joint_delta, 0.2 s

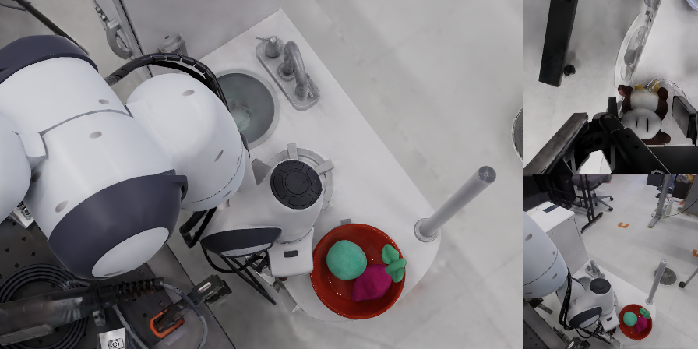R joints 2 81 -7 -95 19 170 51, 485 -81 22, -11 -5 -99, 93 34 -12, 54. Camera 373 -220 1232, 13 21 -97, 85 -53 0

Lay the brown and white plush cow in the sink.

R497497502496499498498459
